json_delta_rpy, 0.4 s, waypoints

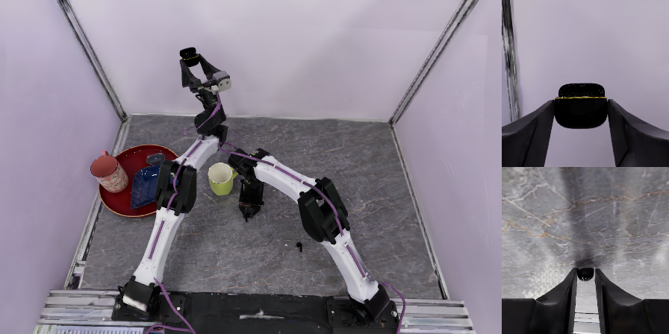R 301 30 16, -9 7 -99, -11 -99 -6, 18. L 637 209 373, 56 31 77, 59 -80 -11, 54. Camera -101 24 939, 54 0 -84, 2 -100 1

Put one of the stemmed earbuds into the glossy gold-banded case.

{"right": {"position": {"x": 8.2, "y": -6.6, "z": 58.4}, "rotation": {"roll": 1.0, "pitch": -1.4, "yaw": -0.8}, "grip": 0.13}, "left": {"position": {"x": -0.3, "y": 0.1, "z": 0.1}, "rotation": {"roll": 0.1, "pitch": 0.0, "yaw": 0.0}, "grip": 0.37}}
